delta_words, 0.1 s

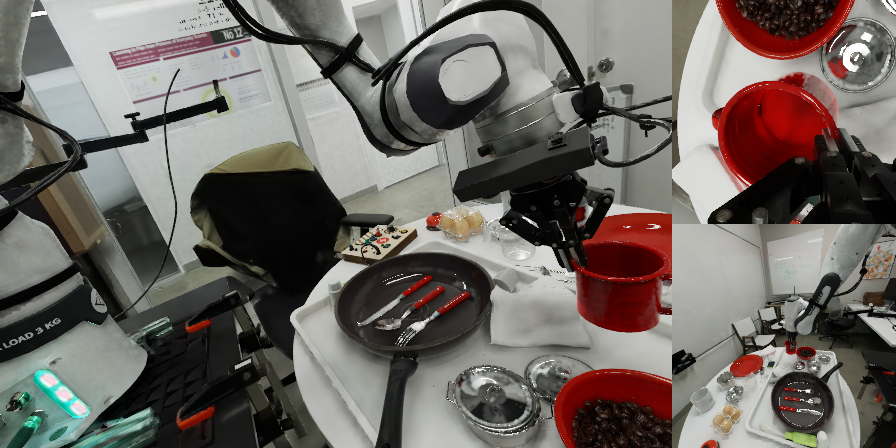R 241 273 381, 20 96 -18, -74 27 62, 6. Camera 450, -10 34 93, 96 28 0

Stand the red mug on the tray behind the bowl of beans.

R right 36 down 8 near 18 tipaway 1 ccw 2 tipleft 1 close 6
